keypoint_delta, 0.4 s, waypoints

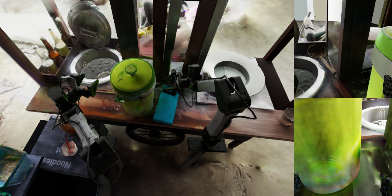R 84 704 551, -98 20 5, 8 13 99, 89. L -308 577 504, 48 -1 88, 88 -5 -48, 94. Camera 855, -2 83 55, 100 3 0

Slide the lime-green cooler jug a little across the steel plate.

R493493505505478480488474490 L504539487520526469533462495
